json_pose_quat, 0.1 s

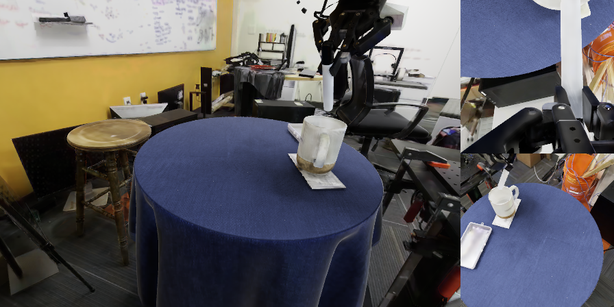R 443 46 233, 25 51 -82, -90 44 0, 17. Camera 467 510 269, 28 -85 -45, -94 -33 5
{"arm": {"position": [0.443, 0.046, 0.233], "rotation": [0.251, -0.507, 0.809, 0.159], "gripper": 0.017}}

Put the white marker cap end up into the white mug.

{"arm": {"position": [0.442, 0.041, 0.217], "rotation": [0.250, -0.506, 0.810, 0.158], "gripper": 0.000}}
